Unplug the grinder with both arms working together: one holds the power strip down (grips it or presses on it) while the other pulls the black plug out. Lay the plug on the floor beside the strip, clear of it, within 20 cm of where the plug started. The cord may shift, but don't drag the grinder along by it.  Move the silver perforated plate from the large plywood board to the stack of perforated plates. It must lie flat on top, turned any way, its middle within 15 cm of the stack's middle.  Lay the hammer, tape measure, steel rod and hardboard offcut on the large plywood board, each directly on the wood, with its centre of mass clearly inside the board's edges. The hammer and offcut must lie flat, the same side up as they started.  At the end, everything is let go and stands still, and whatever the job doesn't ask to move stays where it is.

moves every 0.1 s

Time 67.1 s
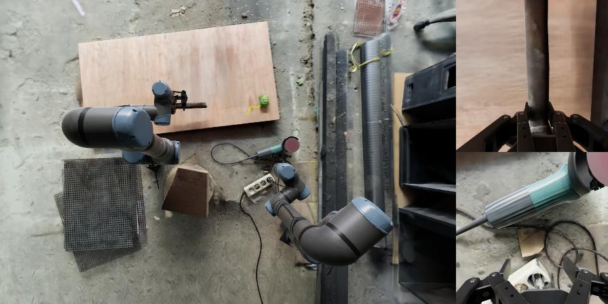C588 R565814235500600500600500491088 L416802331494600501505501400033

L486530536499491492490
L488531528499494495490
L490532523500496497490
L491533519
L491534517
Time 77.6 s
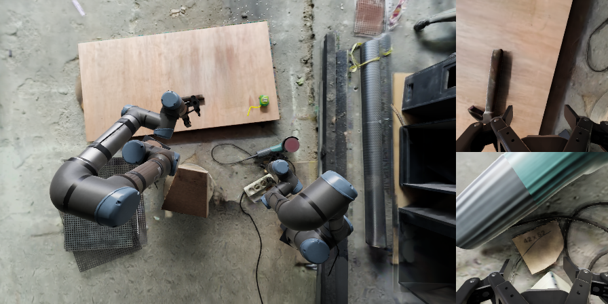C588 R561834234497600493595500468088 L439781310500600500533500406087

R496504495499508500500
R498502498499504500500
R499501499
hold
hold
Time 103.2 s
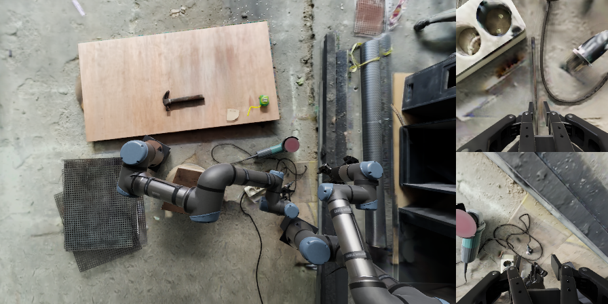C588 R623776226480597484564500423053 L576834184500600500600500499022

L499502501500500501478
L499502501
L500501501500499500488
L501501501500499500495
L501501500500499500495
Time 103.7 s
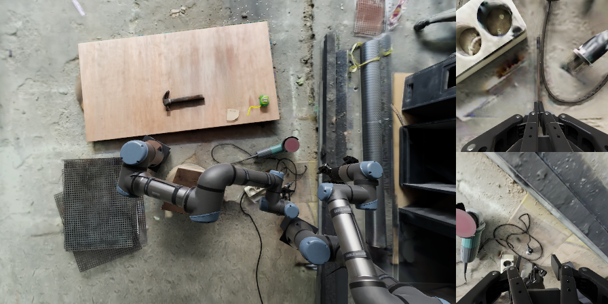C588 R623776226480597484564500423053 L576834184500600500600500499005

L501501500500499500495
L501501500
L500501501
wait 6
L498483502
L497466503
L493440507
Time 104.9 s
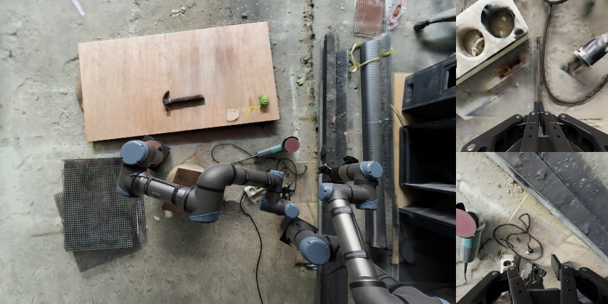C588 R623776226480597484564500423053 L576832185499600500600501499005

L492417510
L480411527
L470411542
L456430564500499500495
L445450581
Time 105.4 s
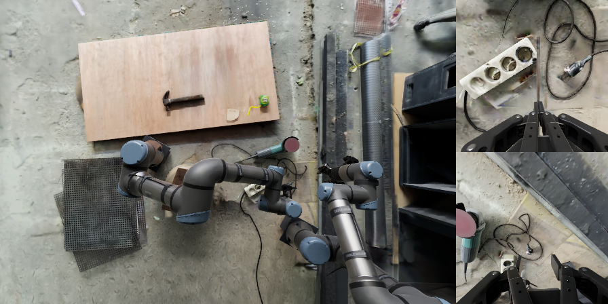C588 R623776226480597484564500423053 L569809194499600500600501500005

L437469593500498500495
L432483601500497499495
L429491604
L428496606500497499495
L427498606
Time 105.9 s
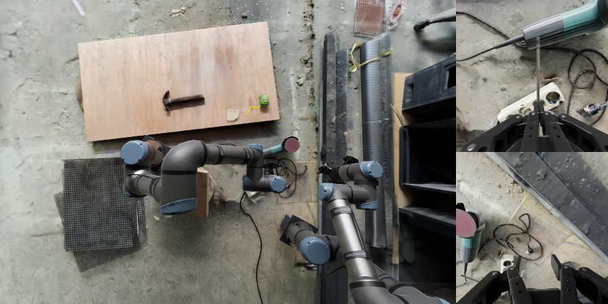C588 R623776226480597484564500423053 L550803225499600500600501503005

L427499607500497500495
L427499607
L427499607500497500495
L427499606
L427499606500497500495
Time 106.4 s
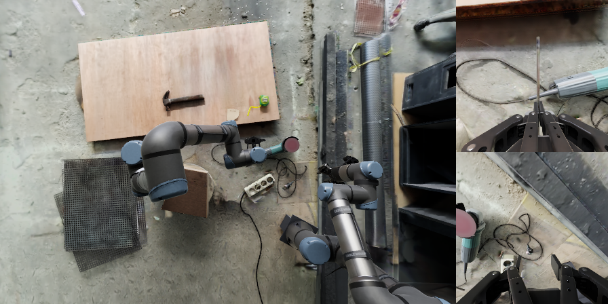C588 R623776226480597484564500423053 L528804257499600500600501506005

L427500606
L427500606501497499495
L427500606
L427500606501497499495
L427500607
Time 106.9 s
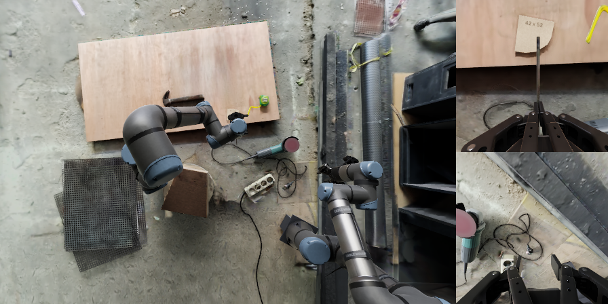C588 R623776226480597484564500423053 L506804290499600500600501509005

L427500607500498500495
L430501603500498500495
L432503598
L443508582500498500495
L453512568
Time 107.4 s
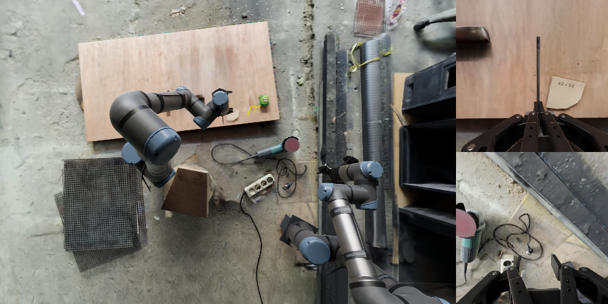C588 R623776226480597484564500423053 L486805320499600500599501511005

L465517552
L473521539
L480524530
L484526525
L487528521
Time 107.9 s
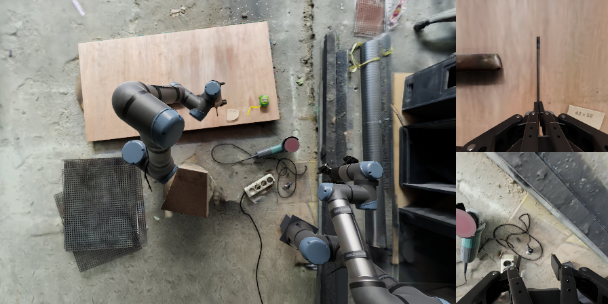C588 R623776226480597484564500423053 L478811332499600500599501512005

L489529520
L492522514
L495515510
L498508506
L499503503
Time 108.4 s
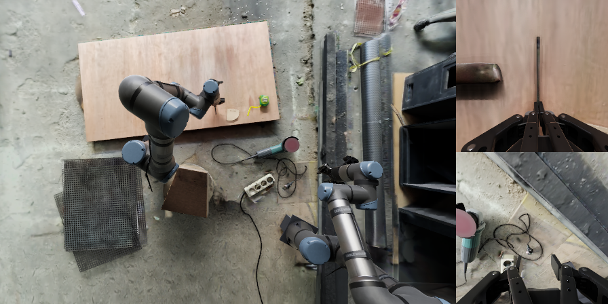C588 R623776226480597484564500423053 L476818335499600500599501512005

L500501502
hold
hold
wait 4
L500499500500500500521
L500499500500500500521
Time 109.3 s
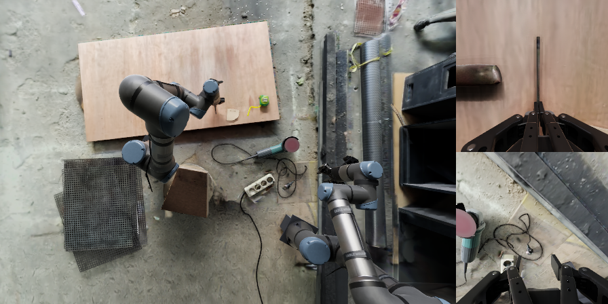C588 R623776226480597484564500423053 L476818336499600500599501512005

L500498500500500500521
L500497500500500500521
L497482497500500500514
L494467495
L489447491
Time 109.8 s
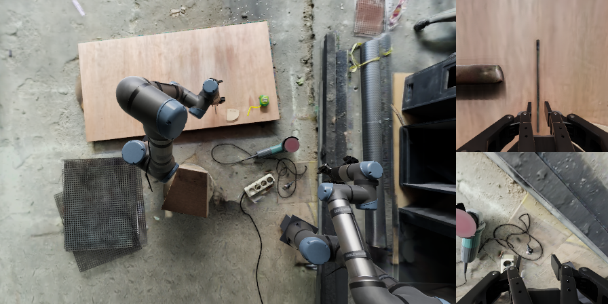C588 R623776226480597484564500423053 L475814336500600500599500512026

L485433488
L485432488
L486437489
L489455491
L493471494
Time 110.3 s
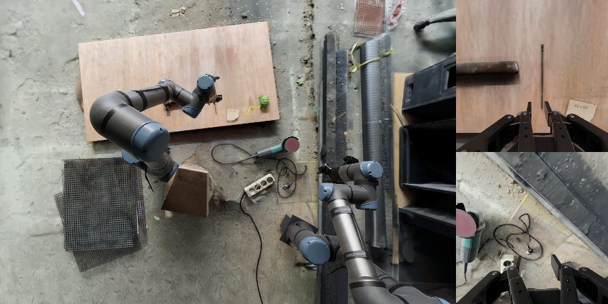C588 R623776226480597484564500423053 L472796333500600500599500512026

L495485496
L497493497
L498497498
L499499498
hold
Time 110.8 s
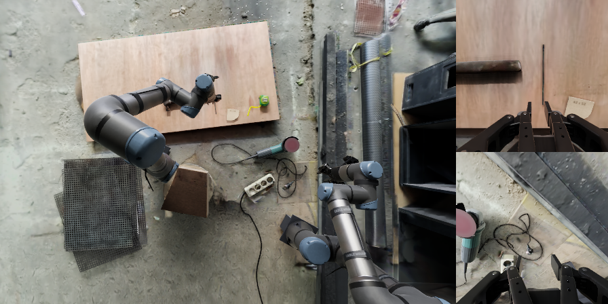C588 R623776226480597484564500423053 L471793332500600500599500512026

hold
hold
hold
hold
hold
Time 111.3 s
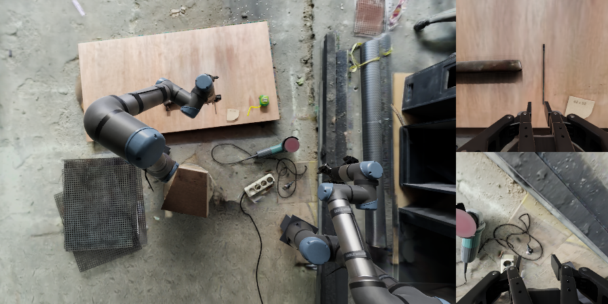C588 R623776226480597484564500423053 L471793332499600500599501512026

hold
hold
hold
hold
hold
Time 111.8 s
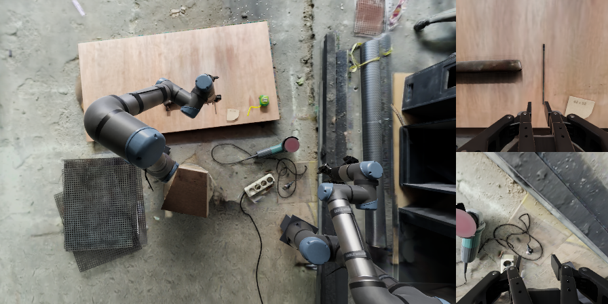C588 R623776226480597484564500423053 L471793332499600500599501512026

hold
hold
hold
hold
hold
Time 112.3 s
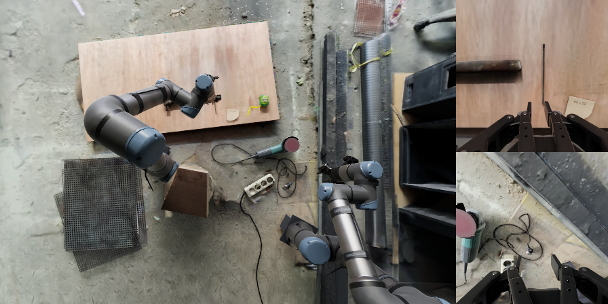C588 R623776226480597484564500423053 L471793332499600500599501512026

done
